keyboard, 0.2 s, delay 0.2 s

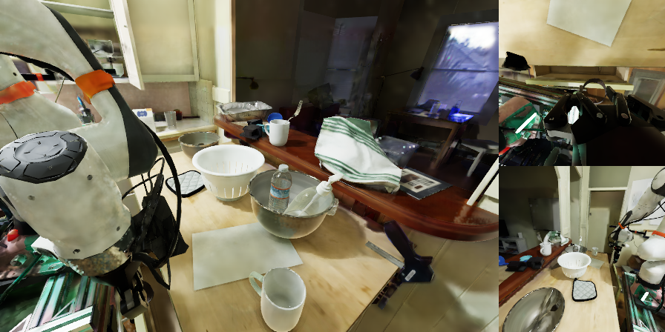R -213 420 242, -4 98 19, 57 18 -80, 59. Camera 473, 1 46 89, 100 -3 0

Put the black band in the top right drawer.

> d5 f22 w9 i1 l2 x40
